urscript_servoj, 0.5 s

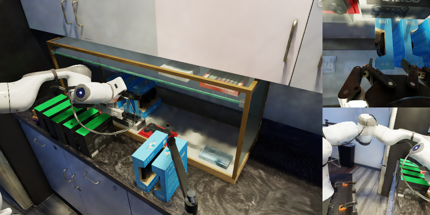R joints 38 71 -74 -97 133 155 -71, 755 -317 200, 77 -41 -48, 48 87 2, 81. Camera -252 -552 793, 83 8 -56, 6 -100 -6
servoj([0.6661, 1.2350, -1.2846, -1.6919, 2.3134, 2.7115, -1.2331])
rq_move(21)

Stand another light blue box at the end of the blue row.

servoj([0.5428, 1.3074, -1.2490, -1.5103, 2.2514, 2.7603, -1.1458])
rq_move(20)
